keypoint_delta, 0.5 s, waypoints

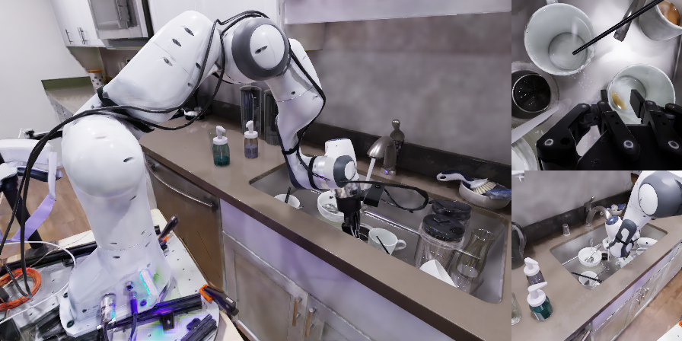R 324 590 624, 23 94 -27, -54 -11 -83, 36. Camera 468, 0 46 89, 100 1 0

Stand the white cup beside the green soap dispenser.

R510510503484496472522505532
